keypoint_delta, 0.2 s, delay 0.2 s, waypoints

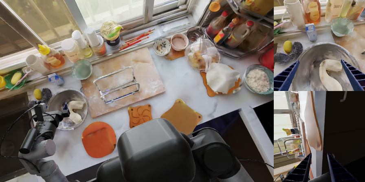R 293 1045 -64, -38 38 85, 17 93 -34, 40. L -424 901 147, -10 60 79, 99 -2 15, 103. Camera 1065, 0 97 24, 100 0 0

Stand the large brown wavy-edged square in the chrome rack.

R495522510504489501495472515
